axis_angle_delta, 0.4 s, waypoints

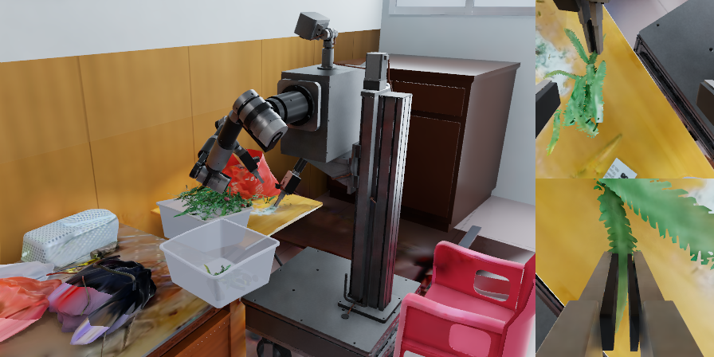R 346 -200 39, 29 48 -83, 65 -73 -20, 4. L 371 -99 192, -34 -43 -83, -82 57 4, 70. Camera -795 1445 896, 55 -76 -34, -81 -59 0

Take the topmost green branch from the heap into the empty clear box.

right position: 0.0 0.0 0.0; gripper: 0.0
left position: 1.5 -4.5 -7.4; rotation: 0.17 -0.37 0.91 10.1; gripper: 7.0
